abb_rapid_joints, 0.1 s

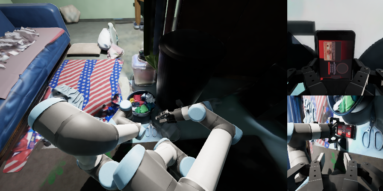R joints -227 -120 136 -64 -50 -54, 288 -82 235, 11 81 -58, -8 -57 -82, 40. L joints -212 -85 144 -149 -90 -110, 359 137 21, 0 0 -100, 98 -21 0, 70. Camera -89 46 952, 63 -3 -78, -5 -100 0
T_ROB_R: MoveAbsJ [-226.9,-120.3,135.9,-63.8,-50.4,-54.4], vmax, fine, tool0;
T_ROB_R: g_MoveTo 39.8;
T_ROB_L: MoveAbsJ [-211.9,-84.6,144.1,-149.4,-89.7,-109.6], vmax, fine, tool0;
T_ROB_L: g_MoveTo 69.7;

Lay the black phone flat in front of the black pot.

T_ROB_R: g_MoveTo 39.6;
T_ROB_L: g_MoveTo 35.0;
